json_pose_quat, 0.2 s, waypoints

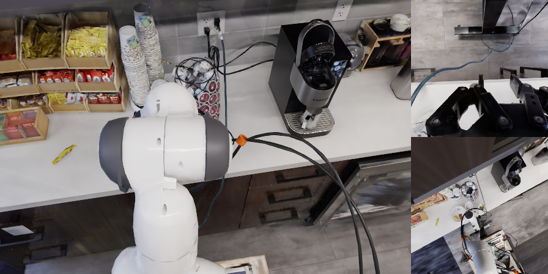R 411 -41 71, -29 -1 -96, -1 100 0, 44. Camera -147 -64 1078, 58 -6 -81, -12 -99 -1
{"arm": {"position": [0.411, -0.041, 0.071], "rotation": [0.146, 0.003, -0.989, 0.003], "gripper": 0.044}}

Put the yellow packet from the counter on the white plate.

{"arm": {"position": [0.409, -0.016, 0.068], "rotation": [0.158, -0.004, -0.988, 0.000], "gripper": 0.054}}
